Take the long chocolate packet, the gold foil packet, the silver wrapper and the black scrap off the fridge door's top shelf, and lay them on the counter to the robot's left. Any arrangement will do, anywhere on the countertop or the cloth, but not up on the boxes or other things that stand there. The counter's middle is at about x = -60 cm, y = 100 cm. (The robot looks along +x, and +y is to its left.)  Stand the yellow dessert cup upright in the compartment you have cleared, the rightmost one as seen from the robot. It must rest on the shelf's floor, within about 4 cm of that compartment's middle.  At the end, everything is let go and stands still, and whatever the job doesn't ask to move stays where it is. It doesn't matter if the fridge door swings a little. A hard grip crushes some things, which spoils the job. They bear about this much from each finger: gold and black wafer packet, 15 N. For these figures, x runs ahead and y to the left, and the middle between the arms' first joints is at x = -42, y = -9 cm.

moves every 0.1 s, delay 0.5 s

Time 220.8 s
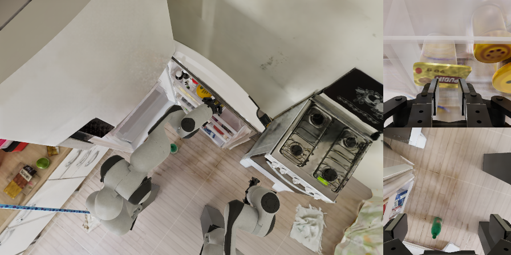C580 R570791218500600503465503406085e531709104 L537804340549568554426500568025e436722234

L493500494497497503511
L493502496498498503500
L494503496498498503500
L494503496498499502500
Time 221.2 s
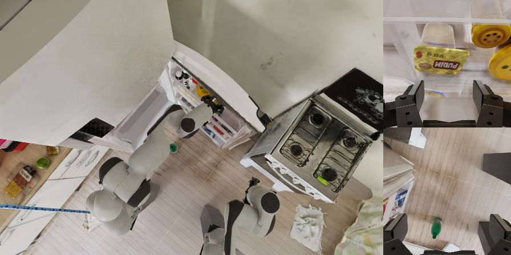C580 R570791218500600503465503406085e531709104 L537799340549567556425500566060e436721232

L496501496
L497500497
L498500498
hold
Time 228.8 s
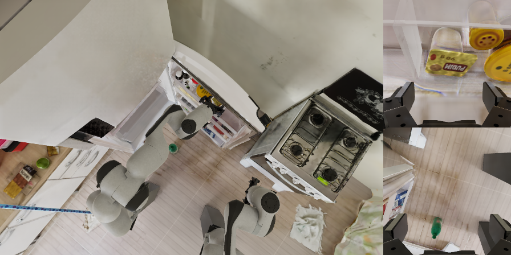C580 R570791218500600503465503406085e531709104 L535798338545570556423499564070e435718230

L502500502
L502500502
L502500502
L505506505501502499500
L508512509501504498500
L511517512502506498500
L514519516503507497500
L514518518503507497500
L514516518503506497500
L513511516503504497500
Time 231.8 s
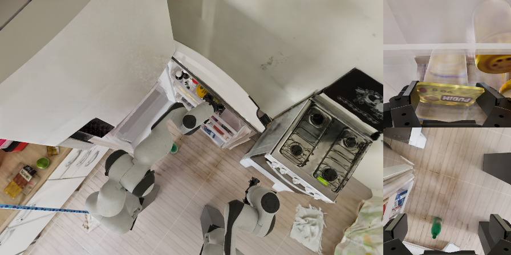C580 R570791218500600503465503406085e531709104 L540811345552567553428499570059e438729241

L490461480
L485454470
L483465471498500503490
L481480475497499504490
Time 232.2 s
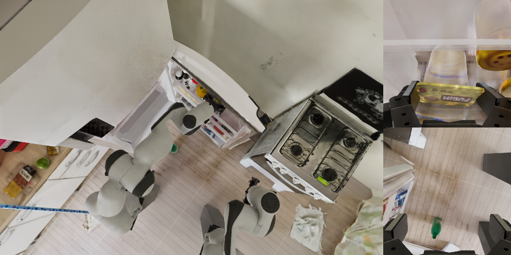C580 R570791218500600503465503406085e531709104 L541809345552566554428500570059e438728240

L482493482497499504490
L485499487497499503490
L487502489497499503490
L487503490497499503490
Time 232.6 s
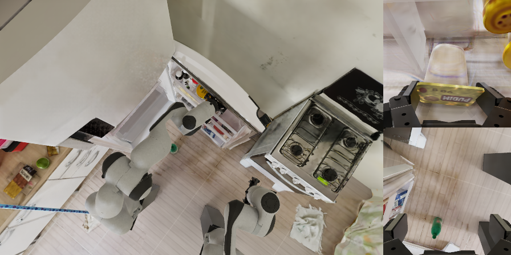C580 R570791218500600503465503406085e531709104 L542797342554564555429500570059e436724237

L489502492497499503490
L492500494498499502490
L495498496
L499499498
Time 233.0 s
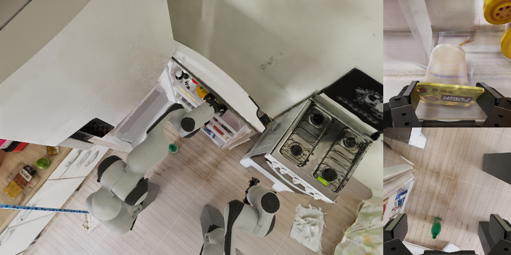C580 R570791218500600503465503406085e531709104 L541795340554564554429500570059e433720234

hold
L502501501
L502501502
L502501502
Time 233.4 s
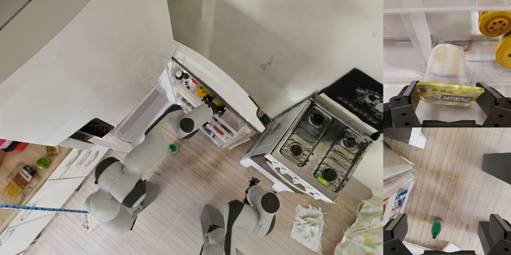C580 R570791218500600503465503406085e531709104 L538795337552567553428500570059e432719232

L502501502
L502501502
L502501502
L502501502
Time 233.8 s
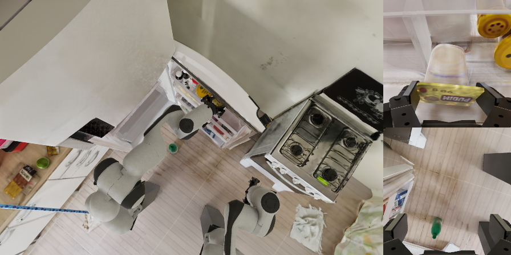C580 R570791218500600503465503406085e531709104 L537795337551567553428499570059e432718231

L502501502
L512498491
L522495480
L528492472
L534493468
L535493468
L531495472
L528506478
L525515485
L523522491
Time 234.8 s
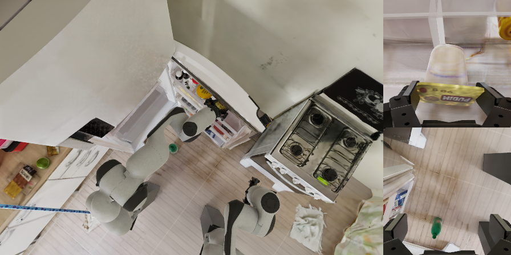C580 R570791218500600503465503406085e531709104 L545795330552567552428502570059e435718229

L518519498
L514518502503500501490
L511515505503501500490
L509513507504501499490
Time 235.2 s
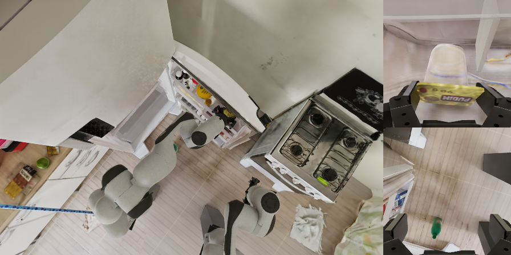C580 R570791218500600503465503406085e531709104 L553796320552568552428502570059e441719224

L508510506504501499490
L508508506504501498490
L508507504504502498490
L508506504504502498490
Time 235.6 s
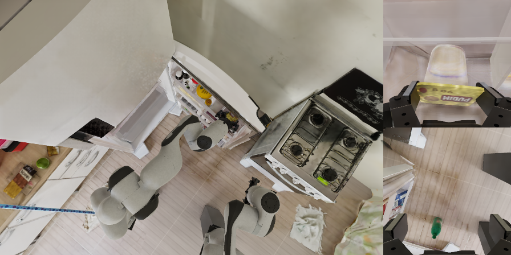C580 R570791218500600503465503406085e531709104 L557804318550570552428501569059e445721223

L508503504504502499490
L507503504503502499490
L507503503503502499490
L507502503503502498490
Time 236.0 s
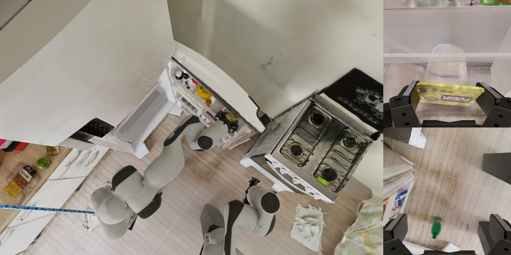C580 R570791218500600503465503406085e531709104 L557808319550569552427501569059e447723224

L507501503503502498490
L507499503503501498490
L507498503503501498490
L506497503504501499490
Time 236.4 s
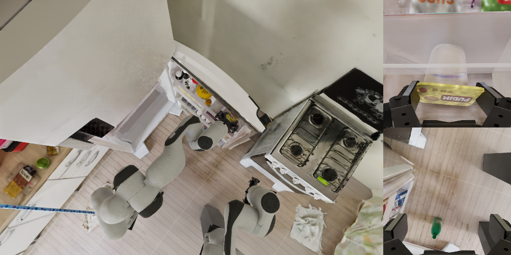C580 R570791218500600503465503406085e531709104 L557810319550569552427501569059e449724224

L506497503504502499490
L506497503503502499490
L504498502
L502499502
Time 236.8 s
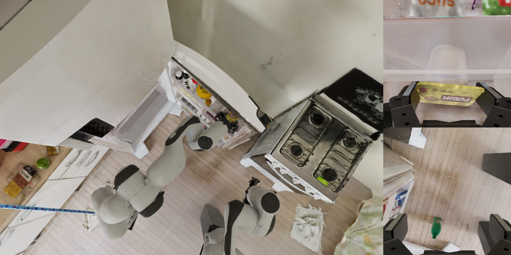C580 R570791218500600503465503406085e531709104 L557811319550569552427501569059e449725224

hold
hold
hold
hold
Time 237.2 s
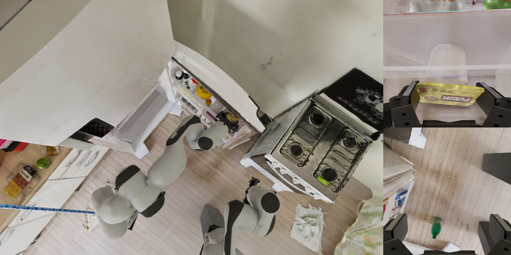C580 R570791218500600503465503406085e531709104 L559810319551567553428500570059e450726224

hold
L499500500500500500522
L499500500500500500522
L499500500500500500522
